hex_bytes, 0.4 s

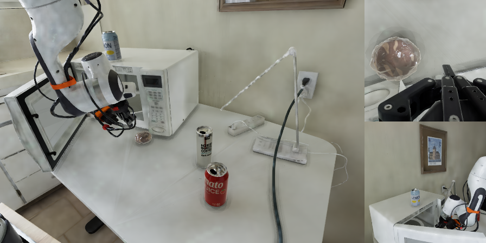R -251 439 762, 11 94 33, -79 -12 60, 0. Camera 504, -2 49 87, 100 5 0

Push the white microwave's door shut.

7F87F98047FA7EF810FF2
